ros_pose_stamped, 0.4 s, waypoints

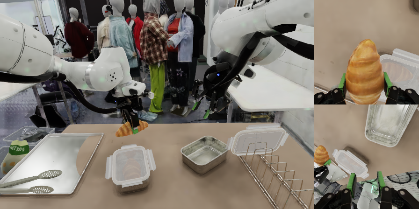R 452 -160 252, 4 42 -91, -60 -71 -36, 37. L 542 110 136, 5 -9 -100, -85 -53 0, 62. Camera -145 -41 554, 91 5 -41, 3 -100 -5
right_pose: {position: {x: 0.4521, y: -0.1600, z: 0.2521}, orientation: {x: -0.924, y: 0.315, z: 0.051, w: 0.212}}
right_gripper: {position: 0.0365}
left_pose: {position: {x: 0.5417, y: 0.1104, z: 0.1356}, orientation: {x: 0.872, y: -0.487, z: 0.042, w: 0.026}}
left_gripper: {position: 0.0623}

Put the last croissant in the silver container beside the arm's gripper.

right_pose: {position: {x: 0.4609, y: -0.2675, z: 0.2483}, orientation: {x: -0.857, y: 0.506, z: 0.046, w: 0.088}}
right_gripper: {position: 0.0363}
left_pose: {position: {x: 0.5261, y: 0.0073, z: 0.1378}, orientation: {x: 0.882, y: -0.469, z: 0.045, w: 0.025}}
left_gripper: {position: 0.0223}
